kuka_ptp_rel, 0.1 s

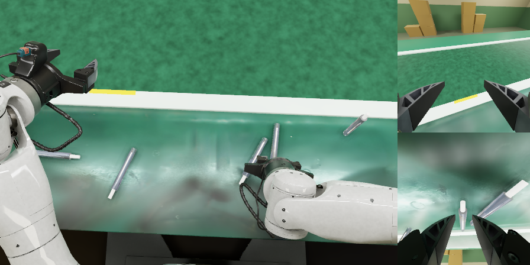R joints -46 -42 -12 -114 -82 11 69, 333 -137 26, 53 -5 -84, 11 99 1, 35. L joints 91 -84 -117 -118 27 52 -63, 467 302 226, 78 -24 -57, -27 -96 3, 90. Camera 95 34 889, 32 1 -95, 4 -100 0

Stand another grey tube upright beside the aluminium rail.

R: PTP_REL {A1 -0.01, A2 -0.23, A3 0.04, A4 0.61, A5 0.18, A6 -0.03, A7 -0.44}
R: GRIP(26.4)
